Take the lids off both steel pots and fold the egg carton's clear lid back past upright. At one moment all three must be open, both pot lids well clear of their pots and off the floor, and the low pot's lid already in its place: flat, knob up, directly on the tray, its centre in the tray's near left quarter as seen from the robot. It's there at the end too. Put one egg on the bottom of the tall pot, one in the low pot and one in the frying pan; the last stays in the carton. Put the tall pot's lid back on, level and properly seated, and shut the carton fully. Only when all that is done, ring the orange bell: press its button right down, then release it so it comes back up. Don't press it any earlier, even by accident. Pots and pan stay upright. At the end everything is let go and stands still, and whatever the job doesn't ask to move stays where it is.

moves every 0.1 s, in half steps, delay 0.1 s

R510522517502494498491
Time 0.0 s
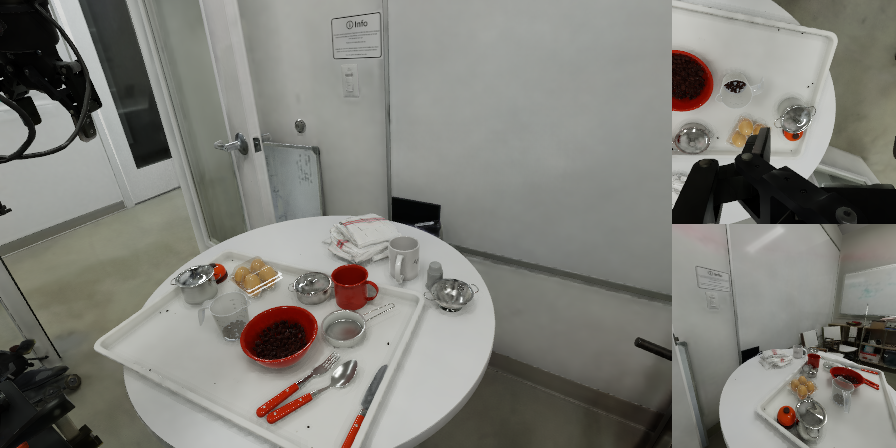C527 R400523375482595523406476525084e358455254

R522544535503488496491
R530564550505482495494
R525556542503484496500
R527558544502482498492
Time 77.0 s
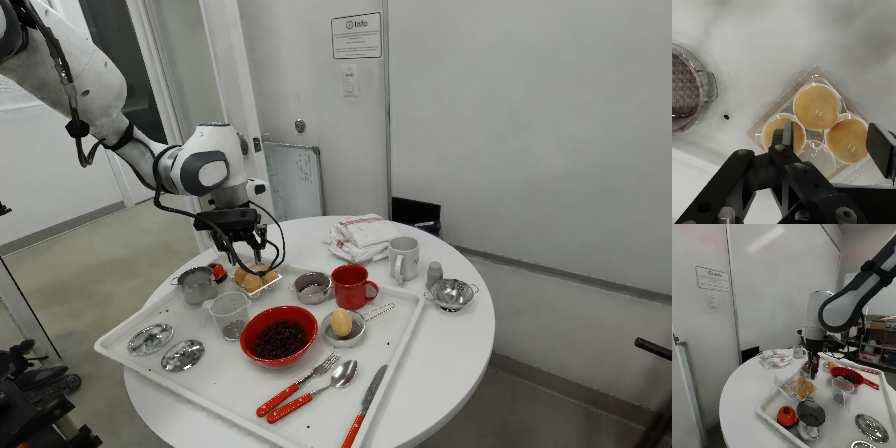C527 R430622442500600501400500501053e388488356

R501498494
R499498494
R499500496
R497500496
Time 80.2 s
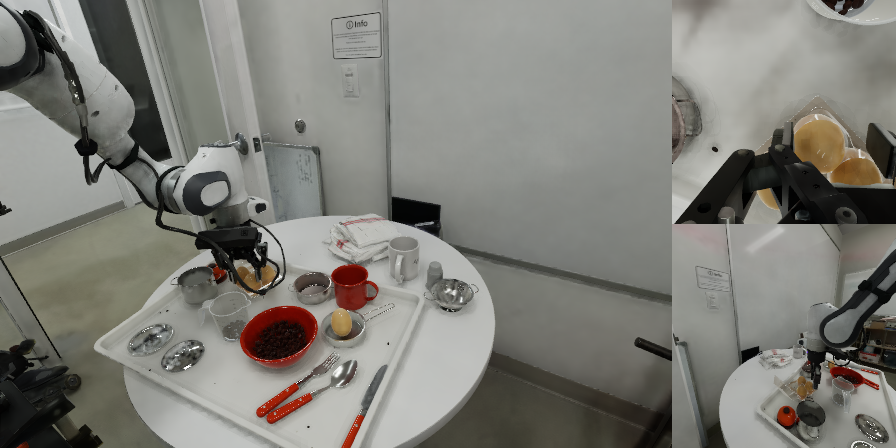C527 R429633438500600497400500500053e388494359

R505520527506500501500
R505520527506500501500
R505520523
R504516517
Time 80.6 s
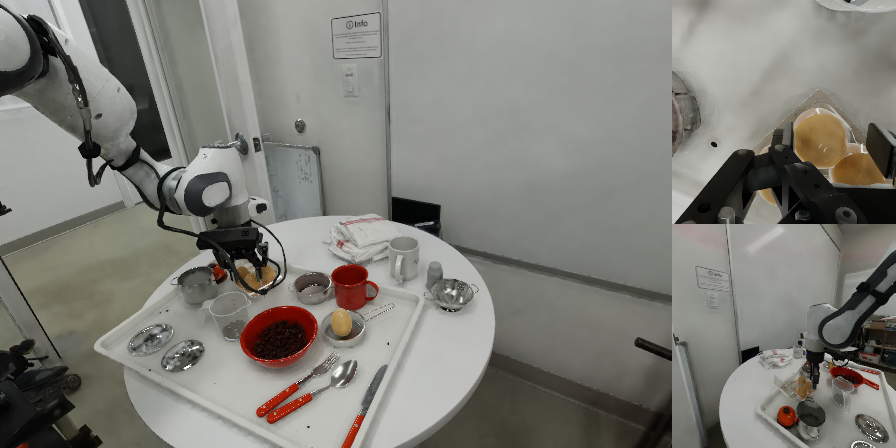C527 R429634440500600498400500500053e388495359

R503510510
R499502506
R498496502
R496494499
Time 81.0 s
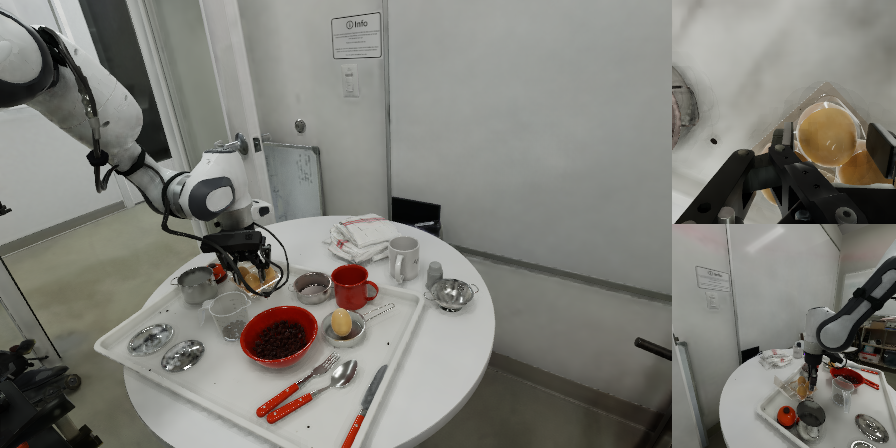C527 R430637441500600500400500501053e389498360

R496494497
R497496496
R499496496
R499496496
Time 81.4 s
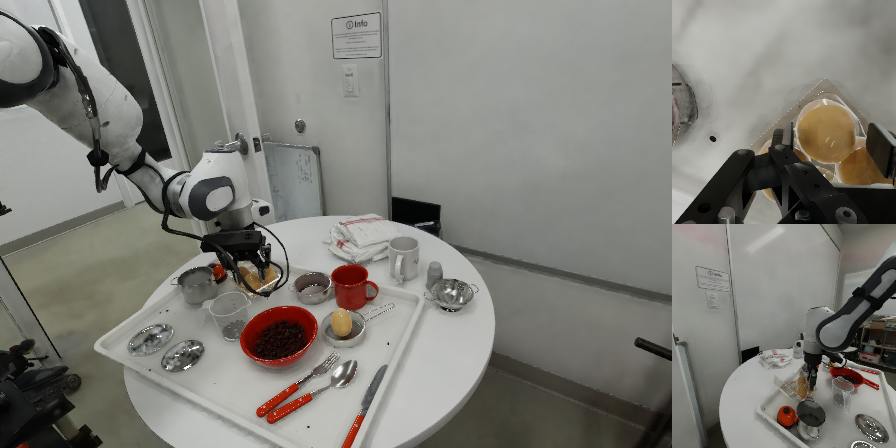C527 R430636442500600500400500500053e389498360

R499496496
R499496496
R499496496
R499496496
R499496496
R499496496
R499496496
R499498494
R497498494
R499498496
R498500498
R498500498500500500460
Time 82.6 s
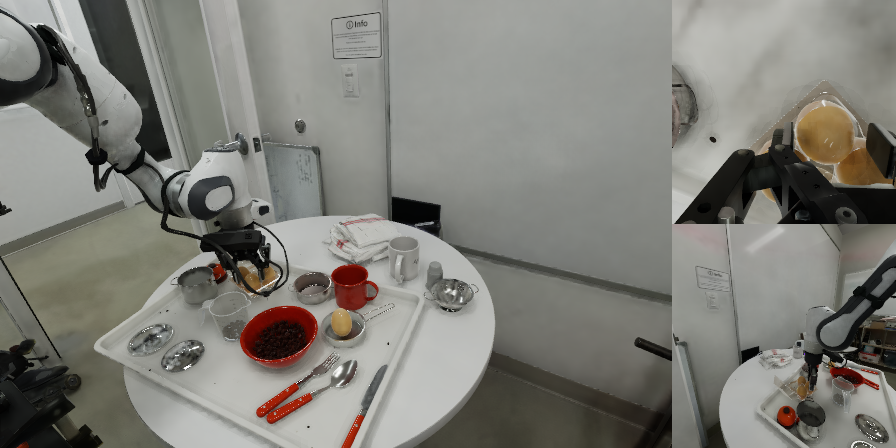C527 R430636441500600500400500500053e389497360

R498500500500500500460
R500500500500500500460
R500500502500500500460
R500500502500500500462
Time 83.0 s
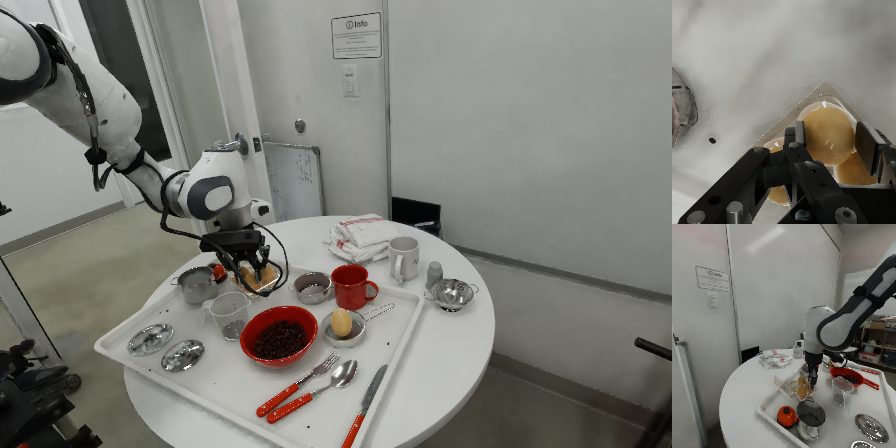C527 R429636441500600500400500500038e389497360

R500500502500500500462
R500500500500500500462
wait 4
R502498500
R502494500
R500484498
R501474496
R499432494
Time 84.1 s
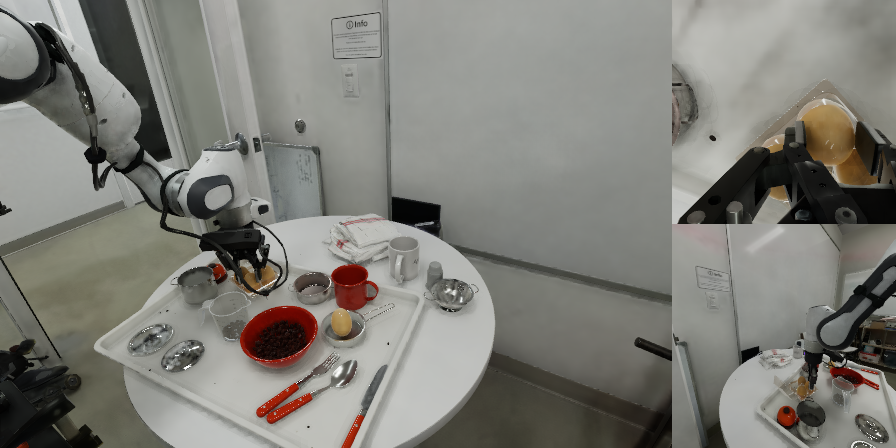C527 R429635442500600501400500500038e389495359

R499396494
R511368489
R526356483
R554390475
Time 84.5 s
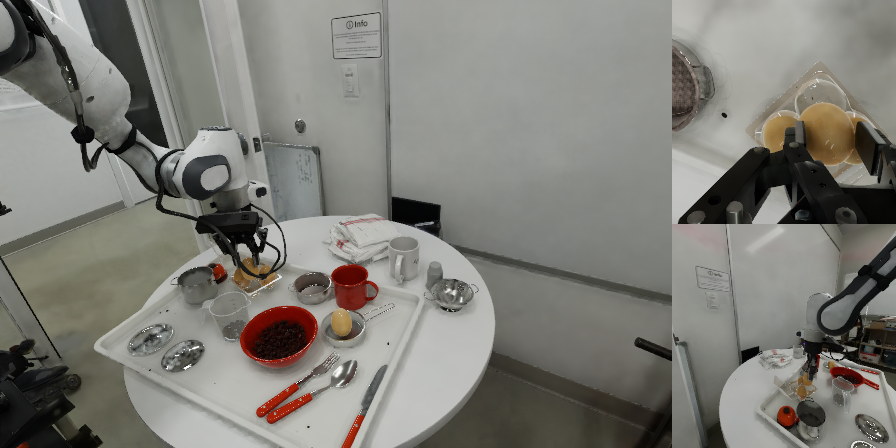C527 R430619443499600502400499501038e389488355

R579430470
R591468470494498497490
R598496473494498497490
R603506481494498497490
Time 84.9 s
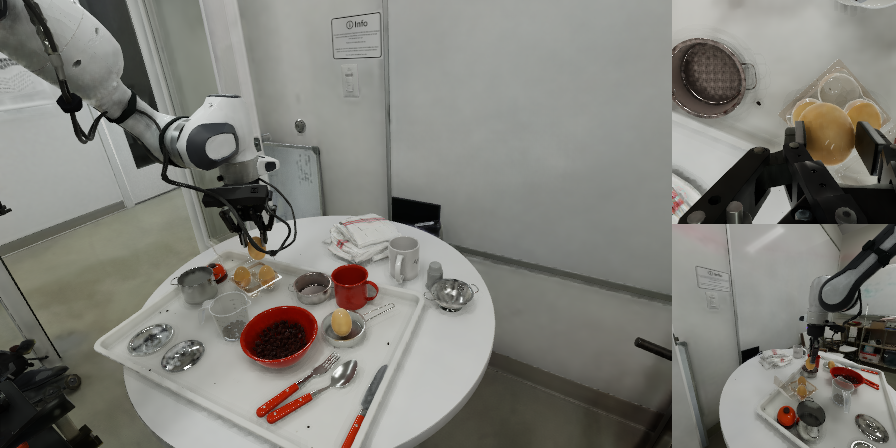C527 R441608439498600503400498501038e391482351

R604508491494498497490
R607510500494498497490
R606516504494496497490
R600520505494496497490
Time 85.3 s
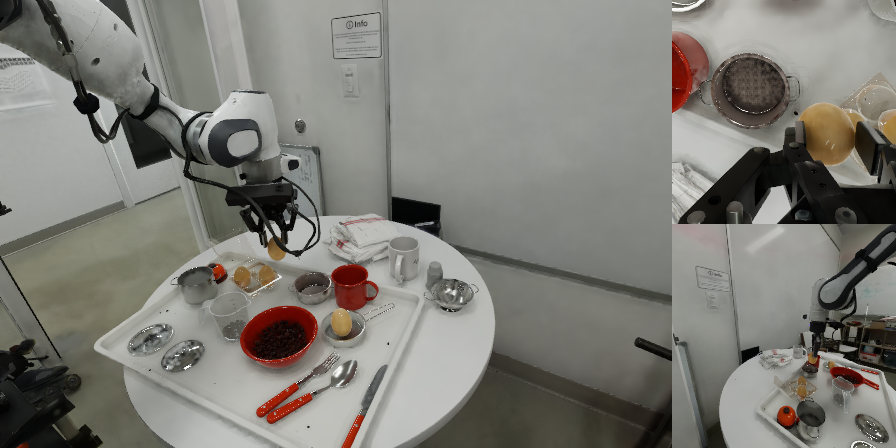C527 R453607436498600502400498502038e396484350

R584522507495498495490
R563534510495498495490
R547542510494498497490
R537546511494498497490
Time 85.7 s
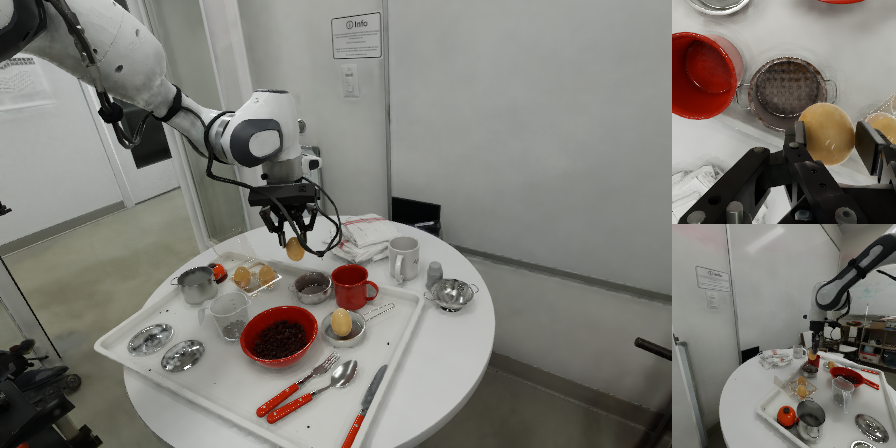C527 R464609436498600502400498501038e401488351

R533546510
R533540510
R531536510
R529532510
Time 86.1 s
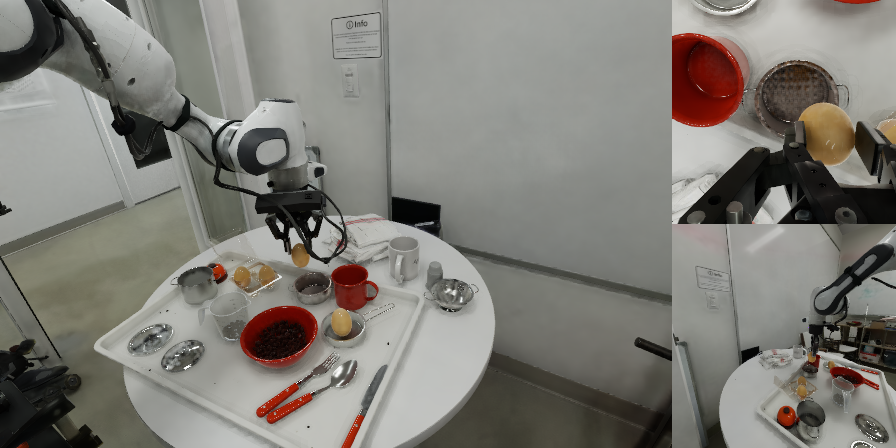C527 R466613436499600501400499501038e403492352

R529532510
R527532510
R525528509
R521522511
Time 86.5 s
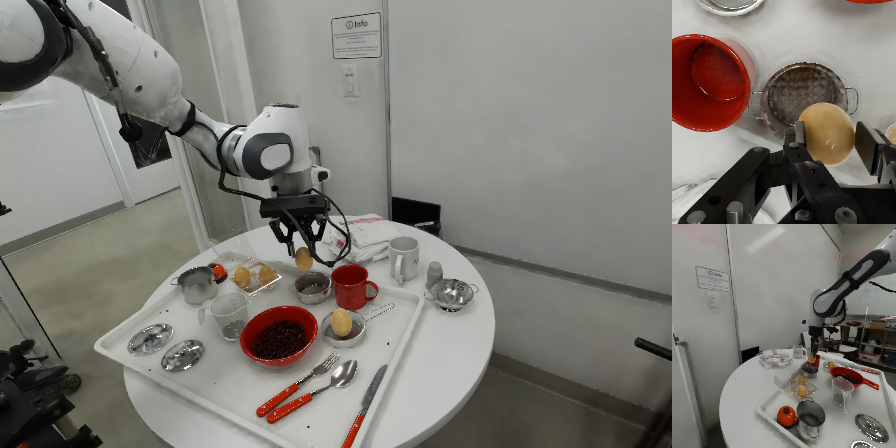C527 R467615435499600500400499501038e403494353

R519518511
R517516512
R515514510
R515514510
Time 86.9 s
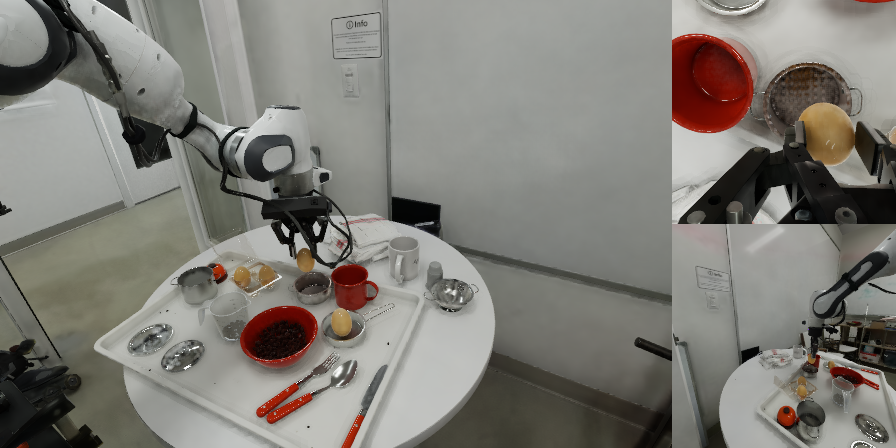C527 R468616436499600501400499501038e404495353

R513514508
R513508506
R509502505
R503498504
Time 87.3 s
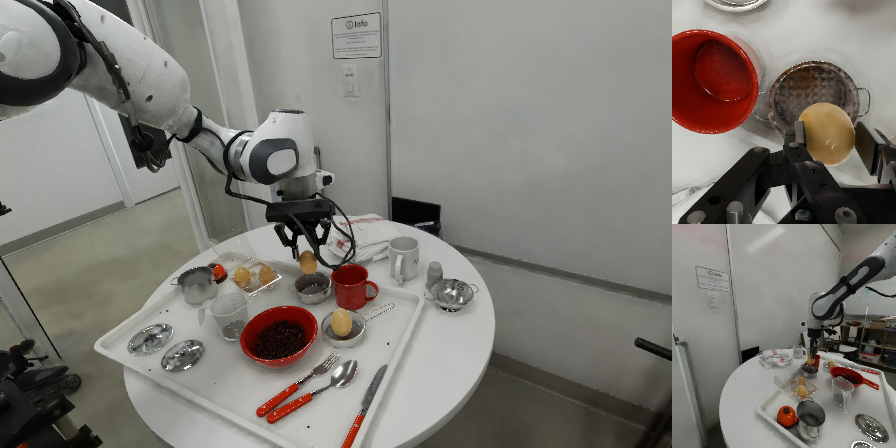C527 R470619436499600500400499500038e405498354

R500496502
R496496499
R496498497
R496498497
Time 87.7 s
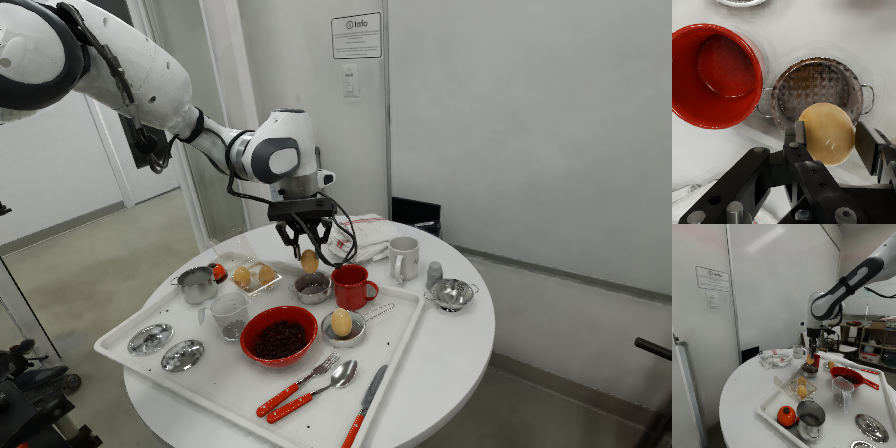C527 R470618437499600500400499500038e406498354

R497498496
R497498496
R497498496
R496498497
R496498497
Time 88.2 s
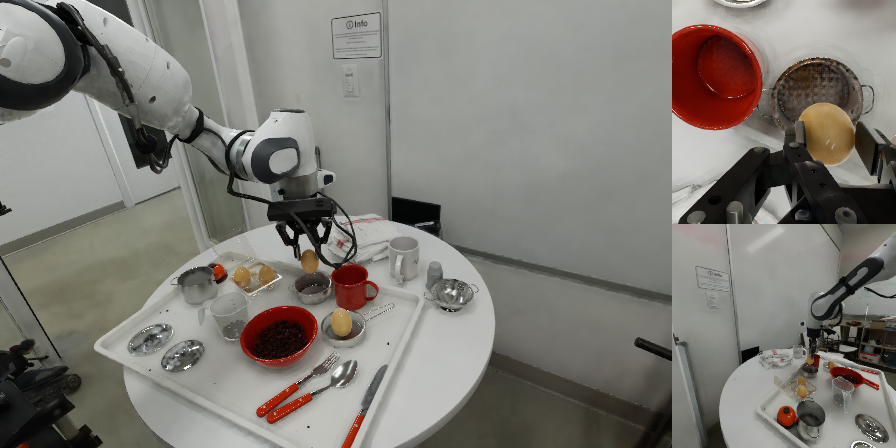C527 R470618437499600500400499501038e406498354

R496498497
R497498496
R499498496
R499498496
R498498498
R498496498
R498496498
R500496498
hold
R504528503
R507558507
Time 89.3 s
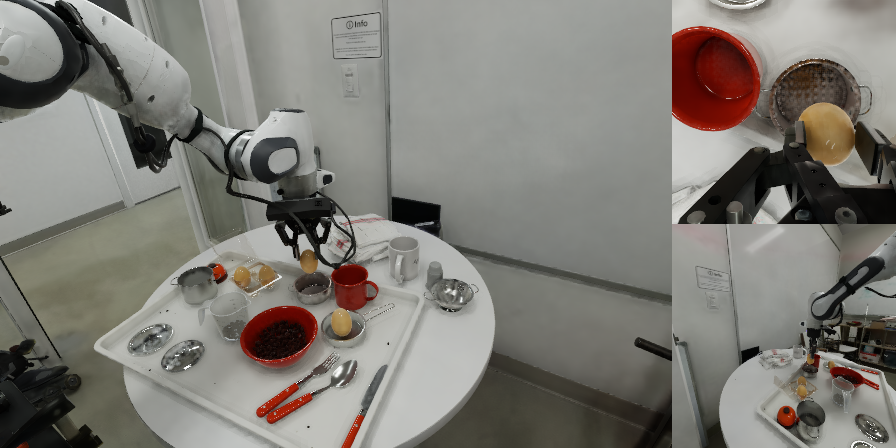C527 R470618437499600500400499501038e406498354

R507558509
R510572515
R515578524
R516574528506500497490
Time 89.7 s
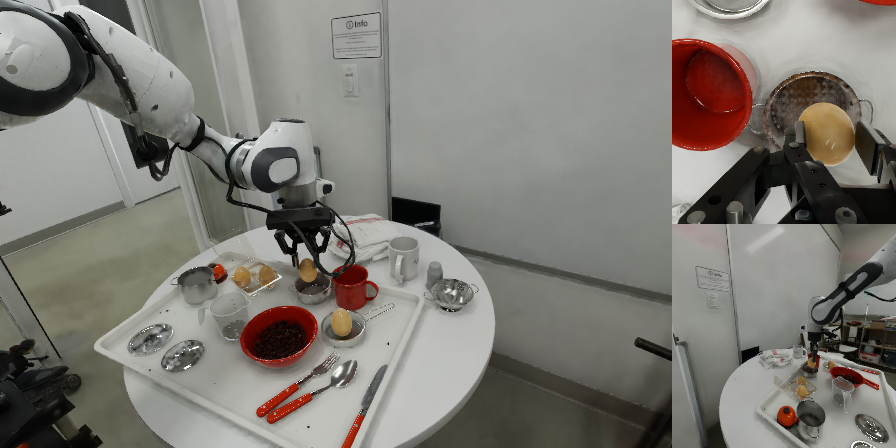C527 R468625435498600497400498501038e406501355

R518572531506500497490
R518558529506500499490
R518548529506500499490
R518534529506500499490
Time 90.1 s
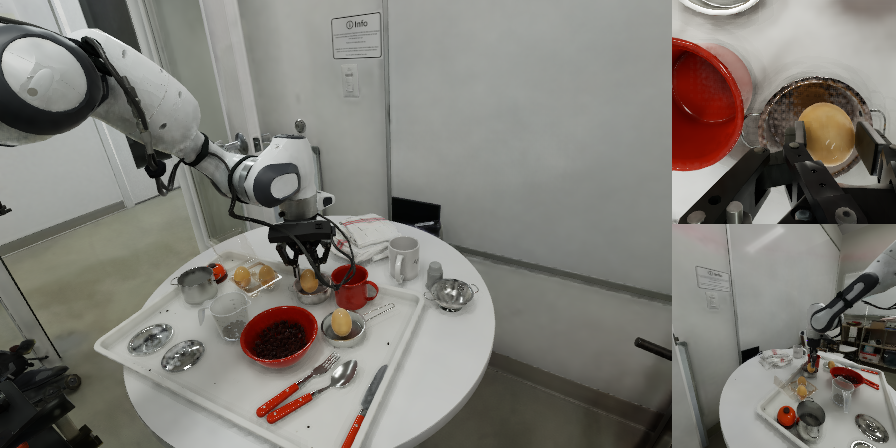C527 R468632435499600497400499500038e406506356

R519524527508500499490
R517520526508502499516
R517518524506502499516
R515518522506502501516
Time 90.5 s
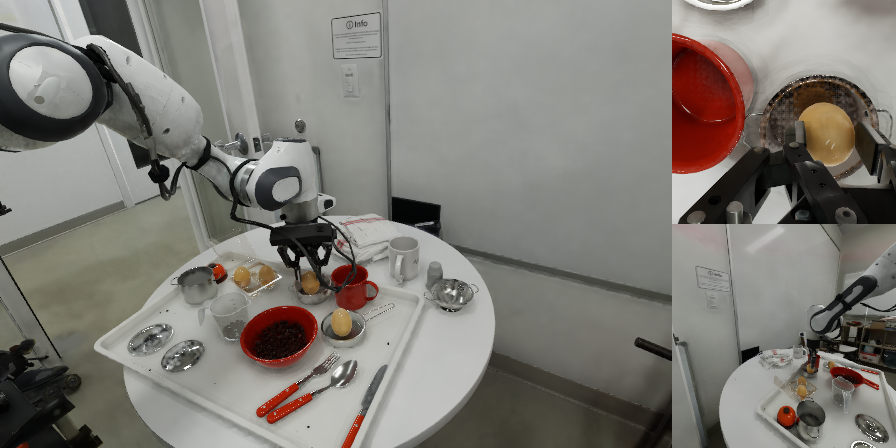C527 R469633436499600497400499500043e407508357

R515518522506500501510
R514518520
R512512518
R506504515
